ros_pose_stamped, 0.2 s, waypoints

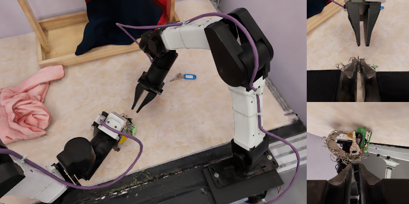R 255 -57 82, -32 60 -73, -68 -69 -26, 14. L 216 -4 98, 68 -73 -8, -72 -66 -21, 6. Camera -118 3 724, 50 -15 -85, -30 -95 -1
right_pose: {position: {x: 0.2553, y: -0.0574, z: 0.0820}, orientation: {x: -0.878, y: 0.311, z: 0.270, w: 0.245}}
right_gripper: {position: 0.0137}
left_pose: {position: {x: 0.2163, y: -0.0037, z: 0.0980}, orientation: {x: 0.640, y: -0.362, z: 0.647, w: 0.201}}
left_gripper: {position: 0.0057}

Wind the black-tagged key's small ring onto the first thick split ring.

right_pose: {position: {x: 0.2503, y: -0.0423, z: 0.0916}, orientation: {x: -0.858, y: 0.337, z: 0.301, w: 0.245}}
right_gripper: {position: 0.0133}
left_pose: {position: {x: 0.2161, y: -0.0044, z: 0.0965}, orientation: {x: 0.643, y: -0.362, z: 0.644, w: 0.201}}
left_gripper: {position: 0.0000}
